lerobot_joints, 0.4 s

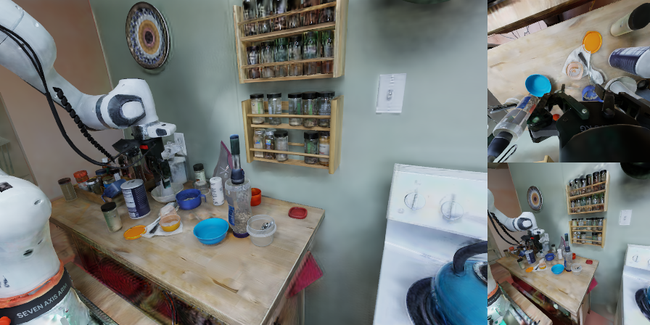R joints 5 -20 5 -154 0 137 25, 401 60 178, 5 -2 -100, 28 96 -1, 75. Camera -70 -618 519, 77 54 -35, 54 -83 -9
{"j1.pos": 4.5, "j2.pos": -20.2, "j3.pos": 4.8, "j4.pos": -153.6, "j5.pos": -0.1, "j6.pos": 137.0, "j7.pos": 24.7, "grip.pos": 85}

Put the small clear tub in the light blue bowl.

{"j1.pos": 5.0, "j2.pos": -14.4, "j3.pos": 4.7, "j4.pos": -155.7, "j5.pos": 1.8, "j6.pos": 141.9, "j7.pos": 25.2, "grip.pos": 85}
